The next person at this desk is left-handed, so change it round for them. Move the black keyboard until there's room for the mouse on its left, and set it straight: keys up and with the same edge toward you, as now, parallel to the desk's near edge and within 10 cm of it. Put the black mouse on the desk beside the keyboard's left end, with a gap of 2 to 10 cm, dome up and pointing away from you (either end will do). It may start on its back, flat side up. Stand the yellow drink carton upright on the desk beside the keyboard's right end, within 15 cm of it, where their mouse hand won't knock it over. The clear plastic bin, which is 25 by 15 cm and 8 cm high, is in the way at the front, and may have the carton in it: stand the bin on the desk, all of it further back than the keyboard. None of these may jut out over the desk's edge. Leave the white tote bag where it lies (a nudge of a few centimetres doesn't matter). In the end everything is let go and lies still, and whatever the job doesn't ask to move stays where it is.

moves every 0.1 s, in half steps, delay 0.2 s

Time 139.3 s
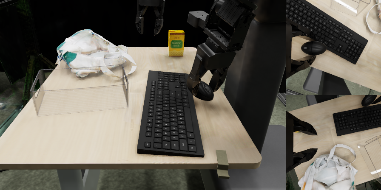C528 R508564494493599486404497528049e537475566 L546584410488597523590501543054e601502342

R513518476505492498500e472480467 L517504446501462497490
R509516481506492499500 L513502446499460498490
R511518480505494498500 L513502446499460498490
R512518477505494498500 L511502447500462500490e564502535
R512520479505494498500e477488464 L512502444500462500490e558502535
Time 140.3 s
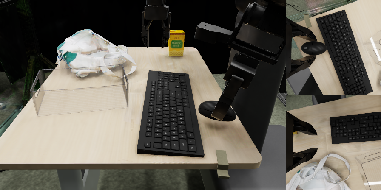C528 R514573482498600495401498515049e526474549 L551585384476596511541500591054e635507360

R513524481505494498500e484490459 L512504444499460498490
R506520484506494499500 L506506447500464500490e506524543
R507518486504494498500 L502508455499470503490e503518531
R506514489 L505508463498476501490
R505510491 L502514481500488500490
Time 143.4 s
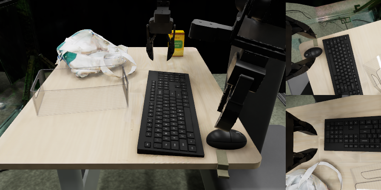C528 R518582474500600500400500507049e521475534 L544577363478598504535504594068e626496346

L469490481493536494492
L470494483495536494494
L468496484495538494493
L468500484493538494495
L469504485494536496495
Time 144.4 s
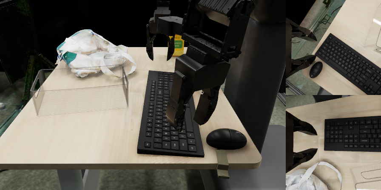C528 R518582474500600500400500507049e521475534 L525575356490599505588506548051e596470330

L468520482494536496500
L470520483493536494500
L483512488496520495500
L487510491498516496500
L483512492498522496500
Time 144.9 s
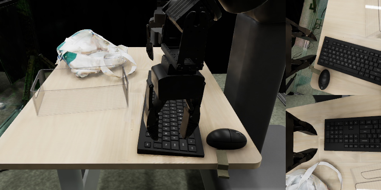C528 R518582474500600500400500507049e521475534 L516579352495600503599504517051e584467330

L482510489497520497500
L489510490497514497500
L492508493497512497500
L493506494497510499500
L492506497499510498500
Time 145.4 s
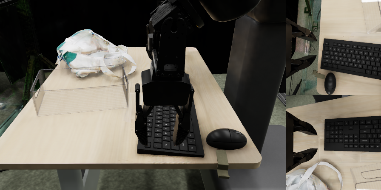C528 R518582474500600500400500507049e521475534 L512581351498600501600502502051e579467331

L494506496499510498500
L493506494497510499500
L496506495499508498500
hold
hold
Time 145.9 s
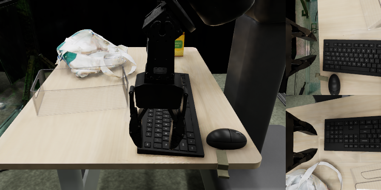C528 R518582474500600500400500507049e521475534 L510583350498600501600502493051e575467332

hold
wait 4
R499526498 L501524502
R501552497 L500550504
R507554490 L505552511
R504542480 L506540517
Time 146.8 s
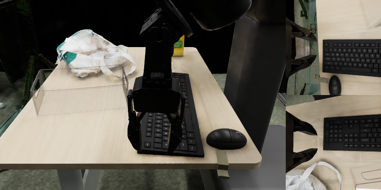C528 R518586474500600500400500507049e521476533 L509586350498600501600502492051e572467333

R498520477 L505520520
R498504481 L503504521
R497494488e504510498 L501492522
R497488488e502508505 L499488527
R500488504 L496488550
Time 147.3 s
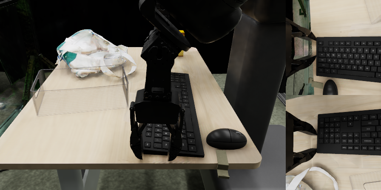C528 R518593471500600502400500507049e522481529 L511593353499600499600501493051e566468335

R498488519 L494492569
R499492531 L495492586
R503492531494498501500 L501494590
R505492531493498499500 L507496593
R506492528493498499500 L512494594504502500500
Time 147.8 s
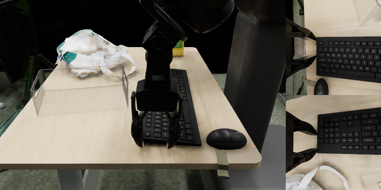C528 R518592481500600504400500508049e523481536 L511592363499600498600501494051e563468337

R509492525492498501500 L525494590
R514492522491498500500 L534494590506502499500
R519492518491496500500 L551494578508500499500
R520490515492494501500 L559494568508500499500
R534490507491494500500 L569494550508498499500
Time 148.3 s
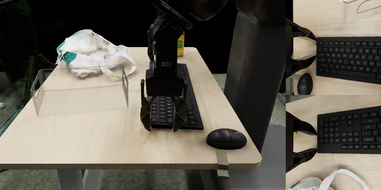C528 R520592496501600505400500507049e527477548 L516592378499600496600501496051e558470340

R539490504491492500500 L570494538508498499500
R541492493492492501500 L561496527505498498500
R542494485495492502500 L548496520
R532494483496494500500 L536496517504500498500
R525496482495496498500 L525498517
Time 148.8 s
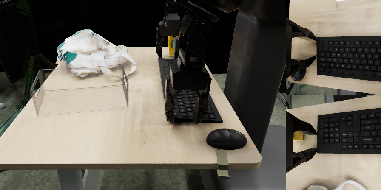C528 R529591502500600503400500501049e530476556 L530591384499600498600501500051e562471338

R511500495 L511502504
R507506506 L507506492
R500486511 L502488486
R501468517 L497470479
R500454511e512478525 L495454489
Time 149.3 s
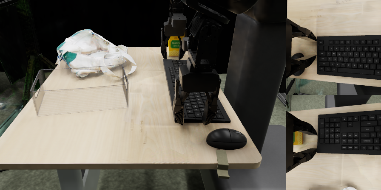C528 R533591503501600501400501499049e532476559 L535591383500600500600500500051e566471336

R502450504 L496448495
R498466495 L493468499
R496488495 L494488501
hold
hold
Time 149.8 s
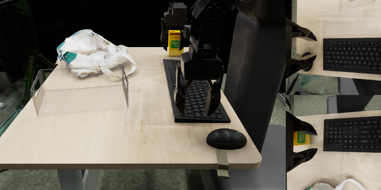C528 R533583505501600501400501499049e534471563 L535583381500600500600500500051e574468333

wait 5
R498476501500500500509 L498478496500498500508
R498452501500500500509 L499454494500498500508
R496428500499500503521 L497430493501500502520
R496416502499500503517 L497416493501500502516
R494412501499498503526 L496412495502498504524
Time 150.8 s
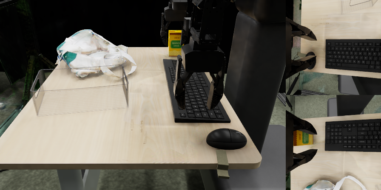C528 R534576505501600501400501499057e534467564 L535576379500600499600500500059e580468331

R494412501499498503519 L495412494502500504517
R494424501499500503521e506432504 L496426495503500501520
R494438501499500503513e506436499 L494438496501500502513
R495466504501500502508 L492466497500500504508
R499490503 L494490501
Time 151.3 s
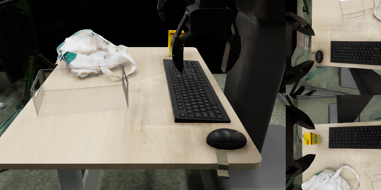C528 R534555505501600500400501499088e537454568 L536556377501600500600499501089e598471330

hold
hold
hold
hold
hold
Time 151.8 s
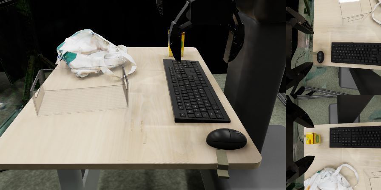C528 R533552506500600500400500499093e537450568 L535553377499600500600501501095e600471330

hold
hold
hold
hold
hold
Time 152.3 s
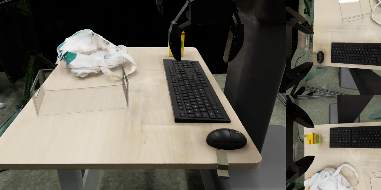C528 R533552506500600500400500499093e537450568 L535553377499600500600501501095e600471330

hold
hold
hold
hold
hold
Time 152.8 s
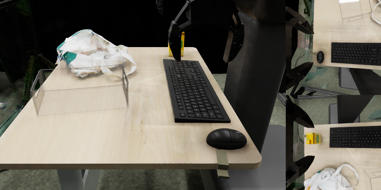C528 R533552506500600500400500499093e537450568 L535553377499600500600501501095e600471330

done
